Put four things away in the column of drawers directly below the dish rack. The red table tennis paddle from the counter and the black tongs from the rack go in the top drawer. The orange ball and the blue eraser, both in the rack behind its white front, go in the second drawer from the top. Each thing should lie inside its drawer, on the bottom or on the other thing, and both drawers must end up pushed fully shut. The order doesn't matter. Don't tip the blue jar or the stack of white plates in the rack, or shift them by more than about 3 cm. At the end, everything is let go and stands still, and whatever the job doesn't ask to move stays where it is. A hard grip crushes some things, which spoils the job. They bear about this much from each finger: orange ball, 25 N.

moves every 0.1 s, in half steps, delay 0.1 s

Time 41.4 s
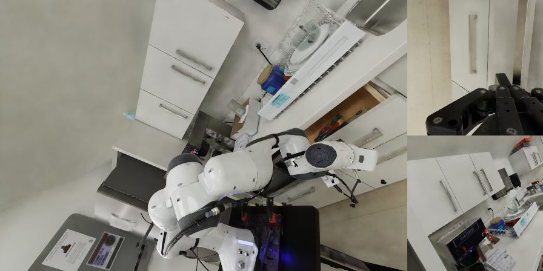C509 R504672402516583553536445575000e430529342

R584516644521512476500
R574524625515512484500
R566532609510512491500
R554538591505510498500
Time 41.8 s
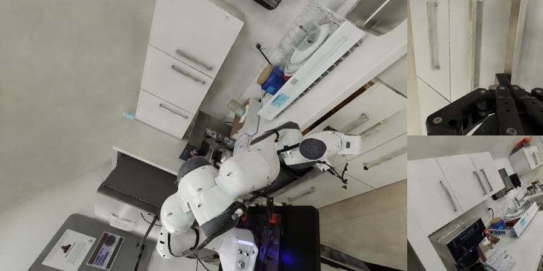C509 R514668421526575560530434569000e433539344

R548540580502510501500
R540540566501510503500
R534540555500512504500
R529538546500512504500
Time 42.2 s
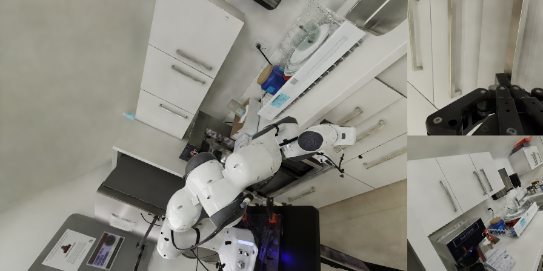C509 R519669432528574562527433569000e435543350

R525538540500512506500
R524538538500512506500
R524538538500512506500
R523536544501512507500
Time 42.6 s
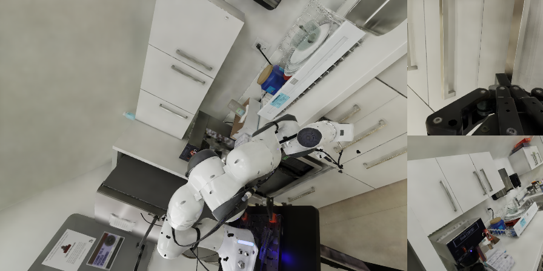C509 R521669435528574561527433569000e437544353

R525536551501512507500
R522534552501510507500
R519532553501510507500
R517530554502508505500
